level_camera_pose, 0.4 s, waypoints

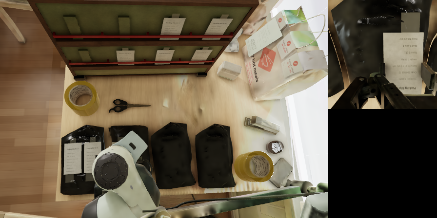R -39 820 53, 0 99 15, -100 1 -5, 56. Camera 899, 13 96 26, 99 -13 0
R490705263500599515400501495056

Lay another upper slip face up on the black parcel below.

R490705264499599515400500496043
